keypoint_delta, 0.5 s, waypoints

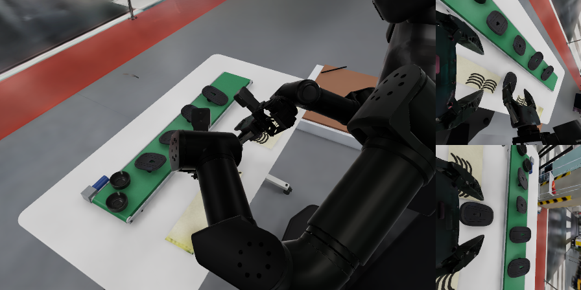R 32 740 744, -61 73 29, 43 0 90, 96. L -28 695 591, 6 81 58, 100 -6 -2, 96. Camera 799, 0 72 70, 100 0 0

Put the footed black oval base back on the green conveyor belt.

R488507487503504519515502503 L510502482462498531464486490
